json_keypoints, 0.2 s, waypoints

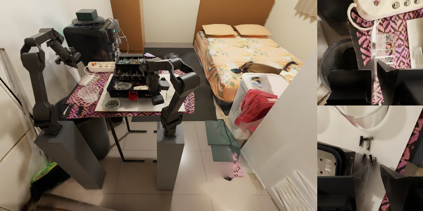R 187 -227 39, 14 -6 -99, -96 -26 -12, 21. L 450 331 92, 13 -32 -94, -23 -93 28, 1. Camera -462 -249 628, 71 0 -70, 1 -100 0
{"right": {"points": [170.6, -219.0, 157.7, 206.7, -221.2, 41.4, 167.3, -232.0, 36.7]}, "left": {"points": [434.7, 369.2, 205.1, 448.0, 321.4, 95.4, 452.7, 340.5, 89.5]}}

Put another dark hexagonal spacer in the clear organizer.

{"right": {"points": [171.3, -219.5, 152.8, 206.9, -221.4, 36.4, 167.8, -232.3, 31.8]}, "left": {"points": [434.6, 369.3, 205.0, 448.1, 321.7, 95.2, 452.6, 340.3, 89.6]}}
